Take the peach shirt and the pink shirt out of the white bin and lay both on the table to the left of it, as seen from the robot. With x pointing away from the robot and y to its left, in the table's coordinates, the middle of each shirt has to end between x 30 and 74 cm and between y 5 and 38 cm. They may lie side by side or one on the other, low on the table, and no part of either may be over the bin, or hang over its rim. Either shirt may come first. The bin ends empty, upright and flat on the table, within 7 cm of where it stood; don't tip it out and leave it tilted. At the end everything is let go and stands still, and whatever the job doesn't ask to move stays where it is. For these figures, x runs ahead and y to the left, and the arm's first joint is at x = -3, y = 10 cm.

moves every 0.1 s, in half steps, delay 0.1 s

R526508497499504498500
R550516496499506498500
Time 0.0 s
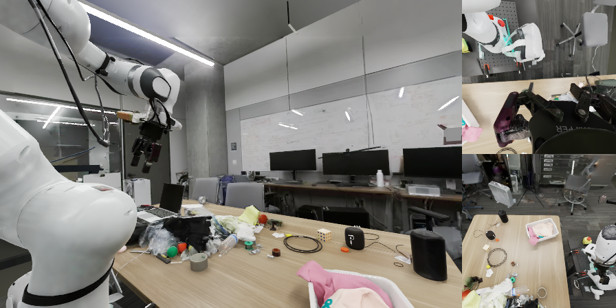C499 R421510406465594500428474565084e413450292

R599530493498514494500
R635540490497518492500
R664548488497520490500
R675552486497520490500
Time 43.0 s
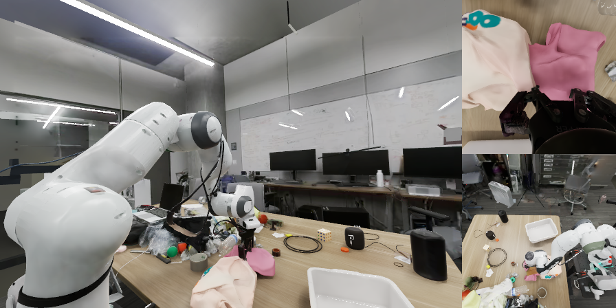C499 R514621463500600500544500590059e468481386

R496496498
R498496497
R499498496
R499498496
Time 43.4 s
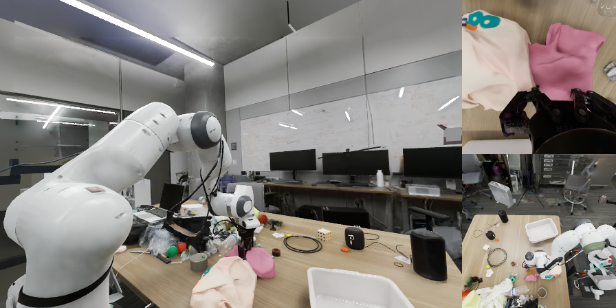C499 R514621463500600500544500590059e468481386

R498498497
R498498497
R498498497
R498498497
R498498497
R498498497
R498498497
R498498497
R498498497
R498498497
R498498497
R498496497
R498496497
R498496497
hold
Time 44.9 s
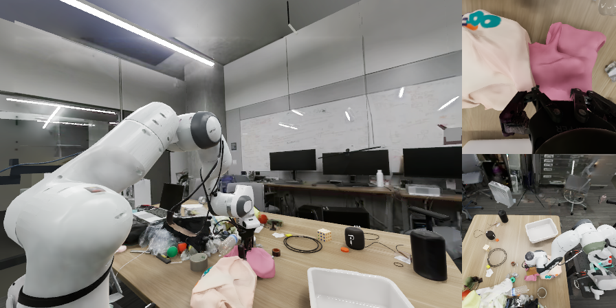C499 R514621463500600499544501590059e468481386

hold
hold
R500476500500502500507
R498454501500502500507
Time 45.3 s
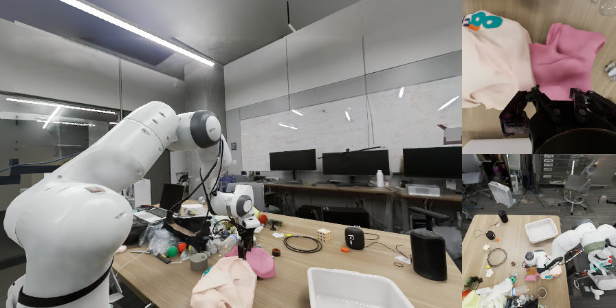C499 R514621463500600499544501590059e468479385

R498418501502502499516
R500390500502502499511
R495370494500502500516
R490360487500502500507
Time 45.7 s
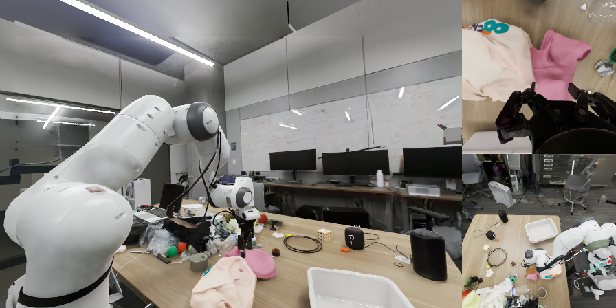C499 R514610463500600500544500590077e466474382

R484360480500500500507
R479364473
R475372469
R475380469
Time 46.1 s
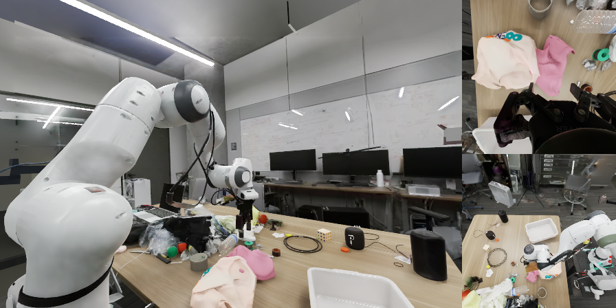C499 R513588461500600499544501590084e461463373

R478400472
R483420478
R487454487
R493480495
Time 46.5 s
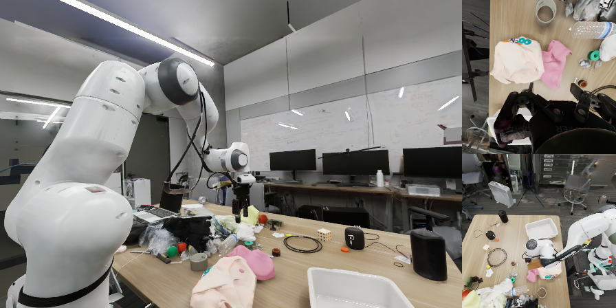C499 R510572457500600499544501590084e456455365

hold
R499506506
R502506509
R503504510
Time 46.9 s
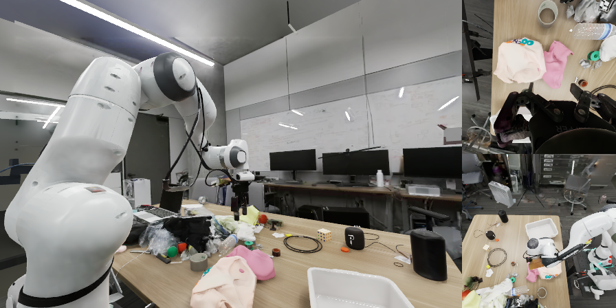C499 R509570456500600499543501590084e455453363

R505504509
R507504509
R507504509
R507504509
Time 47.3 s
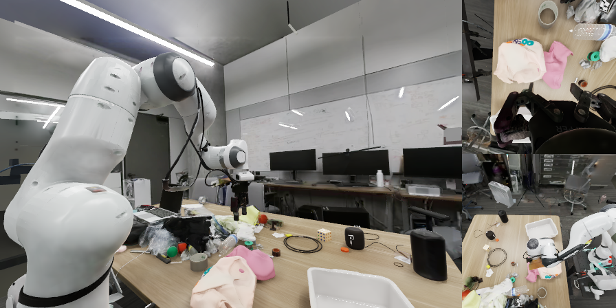C499 R509570456500600499543501590084e455453363

R505504509
R505504509
R503502508
R504500505
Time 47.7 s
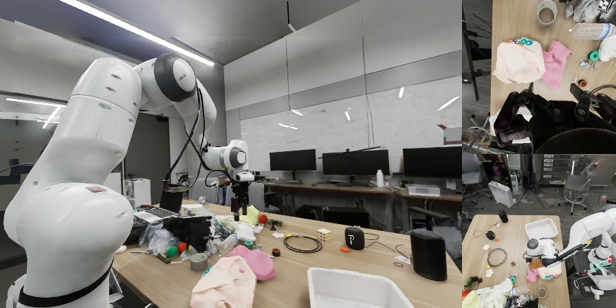C499 R509571456500600499544500590084e455454363

hold
hold
hold
hold
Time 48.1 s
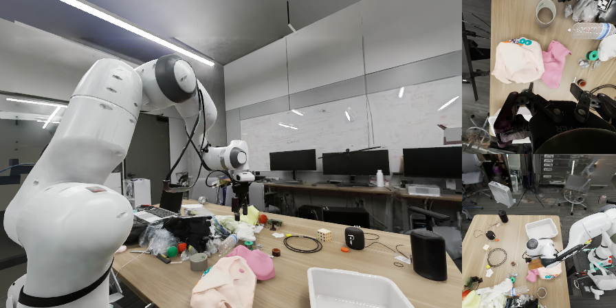C499 R510571457500600500544500590084e455454364

hold
hold
hold
hold
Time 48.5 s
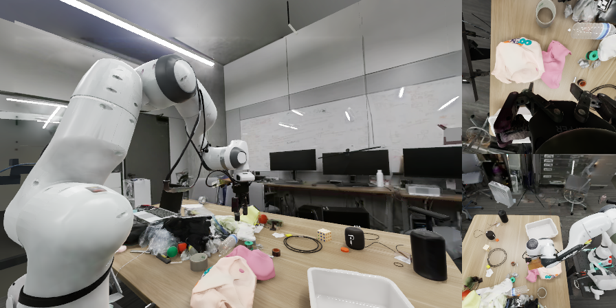C499 R510571457500600500544500590084e455454364

hold
hold
hold
hold
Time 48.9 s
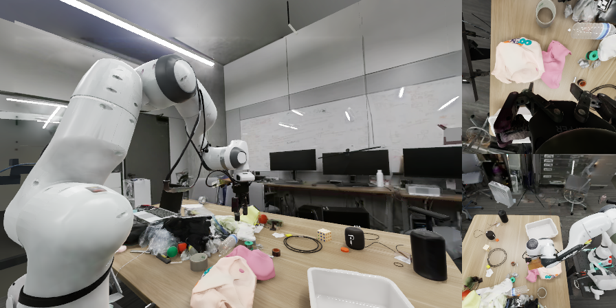C499 R510571457500600500544500590084e455454364

hold
hold
hold
hold
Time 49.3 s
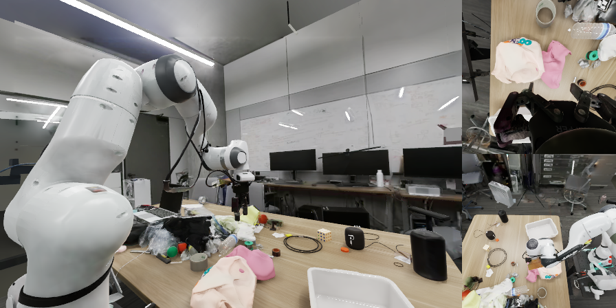C499 R510571457500600500544500590084e455454364

done
